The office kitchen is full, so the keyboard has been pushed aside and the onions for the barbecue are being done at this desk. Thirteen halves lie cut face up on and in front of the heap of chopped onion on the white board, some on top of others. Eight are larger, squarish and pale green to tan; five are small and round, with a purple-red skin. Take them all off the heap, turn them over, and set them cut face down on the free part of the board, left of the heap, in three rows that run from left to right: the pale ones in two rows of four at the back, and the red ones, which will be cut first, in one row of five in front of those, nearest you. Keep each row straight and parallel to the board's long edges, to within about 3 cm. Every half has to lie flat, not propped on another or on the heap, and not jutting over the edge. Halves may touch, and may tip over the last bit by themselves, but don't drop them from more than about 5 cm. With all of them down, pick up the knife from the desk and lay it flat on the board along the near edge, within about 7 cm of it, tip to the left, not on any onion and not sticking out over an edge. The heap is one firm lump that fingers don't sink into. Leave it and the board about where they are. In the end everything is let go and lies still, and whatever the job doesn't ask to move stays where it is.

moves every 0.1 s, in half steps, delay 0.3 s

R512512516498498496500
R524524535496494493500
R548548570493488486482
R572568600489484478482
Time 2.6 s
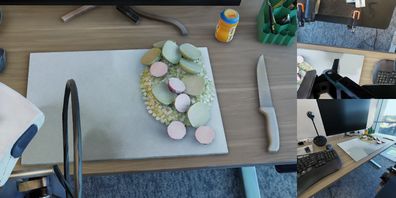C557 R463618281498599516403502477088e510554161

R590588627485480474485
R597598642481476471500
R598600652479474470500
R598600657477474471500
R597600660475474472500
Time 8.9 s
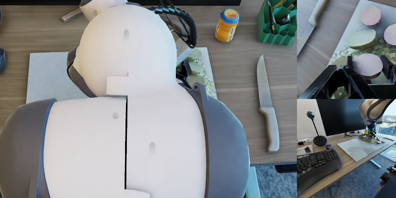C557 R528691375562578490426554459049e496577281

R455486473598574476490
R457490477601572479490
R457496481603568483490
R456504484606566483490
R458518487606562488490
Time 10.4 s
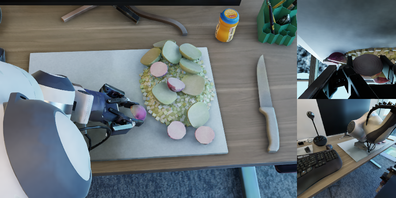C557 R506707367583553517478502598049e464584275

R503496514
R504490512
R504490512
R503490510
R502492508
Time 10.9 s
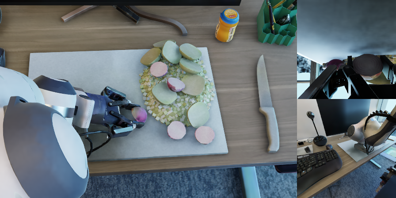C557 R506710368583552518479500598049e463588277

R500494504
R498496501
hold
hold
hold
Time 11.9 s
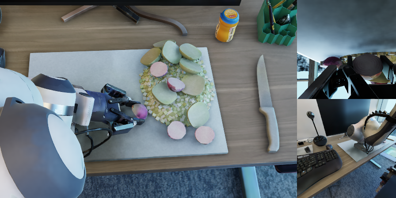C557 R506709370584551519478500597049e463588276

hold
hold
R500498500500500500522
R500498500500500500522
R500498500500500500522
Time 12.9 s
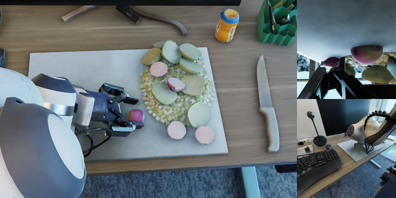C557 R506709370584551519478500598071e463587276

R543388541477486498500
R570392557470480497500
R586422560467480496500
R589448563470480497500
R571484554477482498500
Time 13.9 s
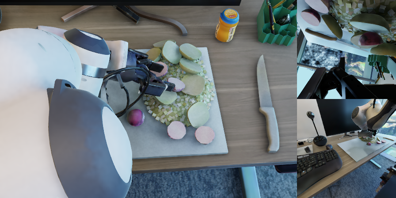C557 R524688385582554518465524590071e474580278

R495508513
R497506513
R498508510
R501506506
R502504504
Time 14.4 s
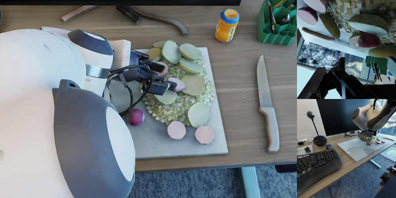C557 R523689386582553519463525589071e474581279

hold
hold
hold
hold
hold
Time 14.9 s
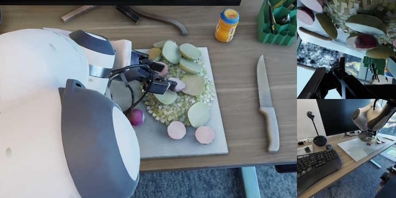C557 R524690387582554520462525589071e475582279

hold
hold
R510514502
R521530505
R529540508
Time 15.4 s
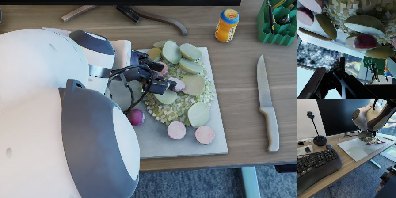C557 R524690387582554520462524589071e475582280

R535544512
R533538513
R527530514
R520520513
R514514511
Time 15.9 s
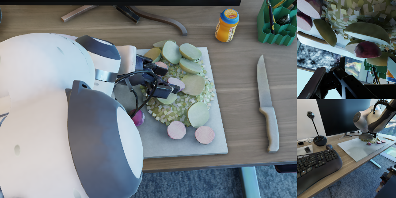C557 R528696387582554520462525589071e476585281

R509508509
R506502508
R505500506
R505498506
R504498504
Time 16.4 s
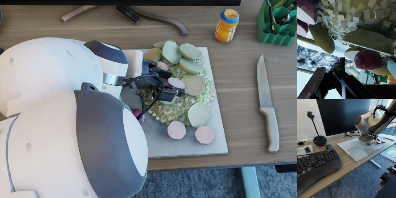C557 R530699388582554520462525589071e477588283

R504498504
R504498504499498498460
R504498503499500498460
R503498501499500498460
R500498500497500499460
R500482500497498499460
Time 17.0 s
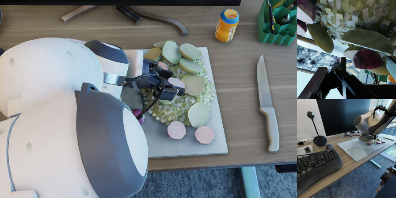C557 R530699388582554520462524589058e477588283

R500466500496498500460
R488438495475486495460
R473414486454476489490
R452412470423460480490
R432420453401448475490
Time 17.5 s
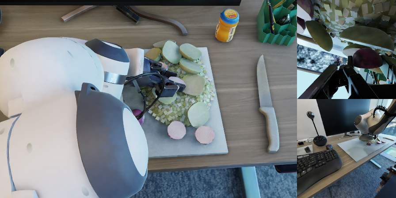C557 R531697390582553521460527588048e477587283

R418446438384440473490
R416466430375438473490
R419480426372436472490
R422488429370436473490
R426496432370436475490
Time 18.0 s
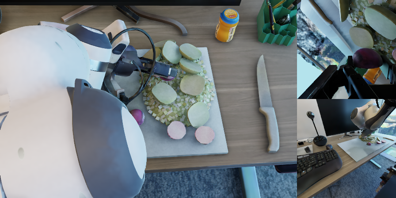C557 R520687387583552518446572543048e476582280

R427498434370436475490
R426504436370438477490
R426510441369438478490
R428522444370440482490
R429536451372442481490
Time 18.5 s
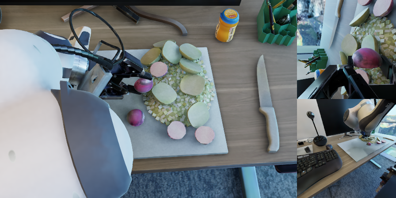C557 R505689378585551512459579455048e473582279

R438552457385448483490
R446564464397456486490
R464566473421470490490
R478564482445480492490
R490552489466490494490
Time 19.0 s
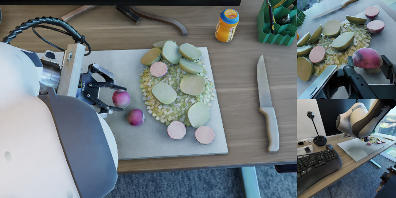C557 R493697369587548508495525403048e470587279

R495542494479496497490
R498528496488500499490
R498518496491502500490
R498508496494504501490
R496500496496504500490
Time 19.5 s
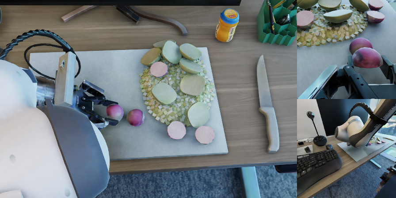C557 R491708368588547507506502400048e468596282

R495496494
R494496492
R496494491496504500490
R495494489496504500490
R496496491
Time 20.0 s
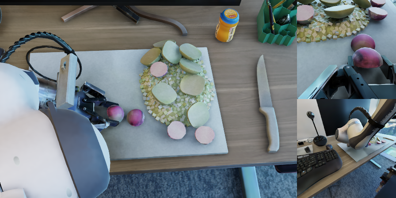C557 R491710369588547506506502400048e468598283

R498498492
R499500494
R500502496
hold
hold
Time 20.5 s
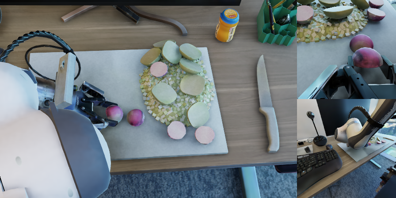C557 R490709368588547505505500400048e468598283

hold
hold
R500500500500500500518
R500498500500500500518
R500498500500500500518
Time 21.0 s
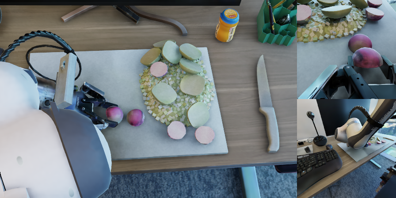C557 R490709367588547504504500400048e468598283

R500498500500500500511
R496476500
R494454501500498500500
R522424514504480500523
R552398523507462501523
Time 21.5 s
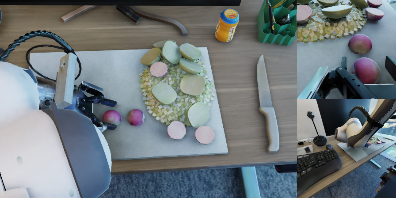C557 R490709367588547504504500400066e468596282

R596402535512444501520
R631420531512432501510
R635452516510438502500
R621480496509446505500
R586504484505458506500
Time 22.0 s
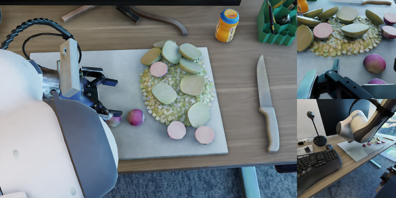C557 R499695378587543525526504404088e472587280

R555516484505468506500
R522514482504478507500
R503508483501486506500
R492502484501492506500
R491498487501494506500
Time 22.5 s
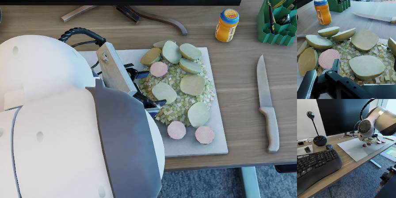C557 R519695381578540547549507413088e480576278

R491498487501494506500
R491498487501494506500
R493496486501496506500
R498494487
R500494491
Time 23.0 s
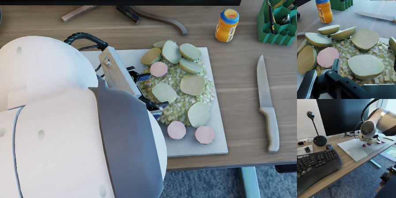C557 R518696381577541549551508414088e480575277

R501496497
hold
hold
R500504504
R500504504
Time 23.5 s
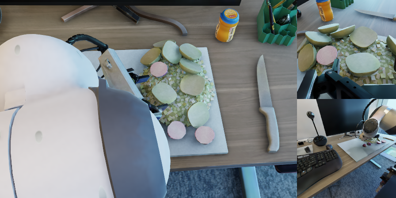C557 R518695379575543550551509415088e481573276

R500504504
R500504504
R500504504
R500504504
R500504504
R511516513
R521528521
R529536526
R532542529
R529540526
R526534525
R520528522
R514522520
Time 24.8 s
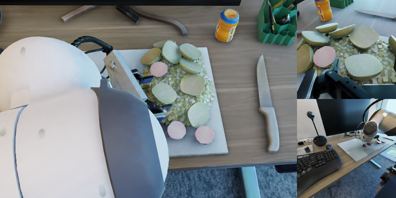C557 R522699381576542550551509415088e481577278

R510516515
R505512511
R504508507
R504508507
R503506505
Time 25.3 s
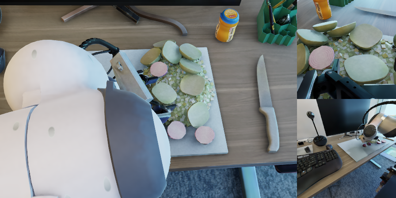C557 R524702383576542550551509415088e482580281

R502506504
R501504502498498501460
R497502499498498501460
R496500497498500501460
R496498497500500500460
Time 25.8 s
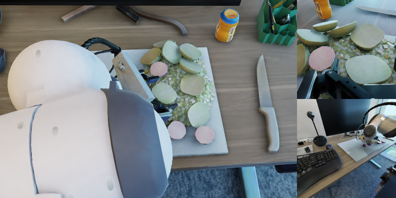C557 R525703384575542550552509415086e482581281

R497480499500500500460
R500462500501502502460
R492434511521512514460
R487406518539522530490
R474406529568538551490
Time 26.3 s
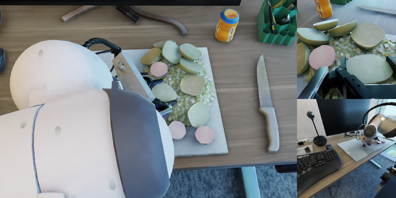C557 R524703385575543551552509415067e483580281

R466418535585550567490
R460444537596558577490
R457466539600560584490
R456484542603562585490
R455494545602564588490
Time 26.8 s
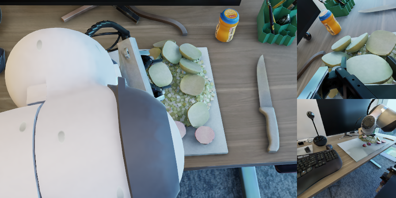C557 R519689392573543553525556421067e484576279

R457504548602566588490
R455514553600568589490
R456524555597568588490
R454532556597568588490
R454540556595568589490
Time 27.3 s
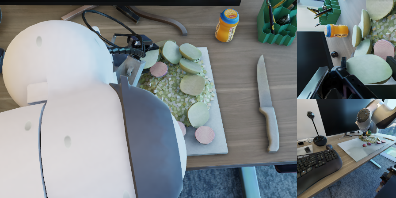C557 R511686401569547556459588476067e484577279

R454548556595570589490
R458562554589568585490
R461572553586564583490
R471580541565550564490
R481584529548538548490
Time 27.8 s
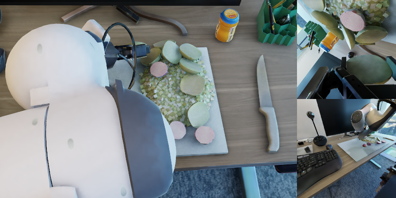C557 R502691410565550557424544548067e483586284

R489574519528524529490
R495562512515514517490
R496544506506508508490
R497532504502504504490
R497520504
